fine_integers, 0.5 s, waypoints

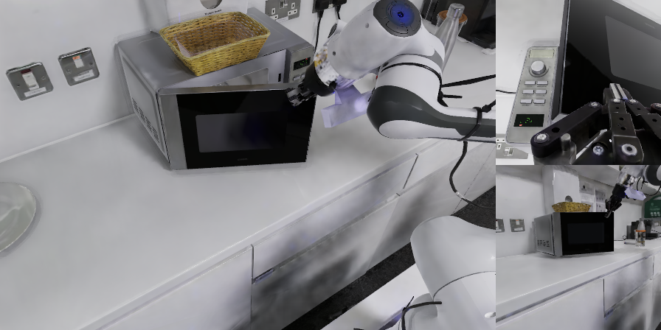R 489 -28 234, 60 -1 -80, 2 100 1, 0. Camera -54 444 741, 59 -38 -71, -53 -85 0
48885,-2789,23359,253,24973,-14,0

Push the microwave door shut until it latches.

60676,-9225,22642,1641,23613,-725,0
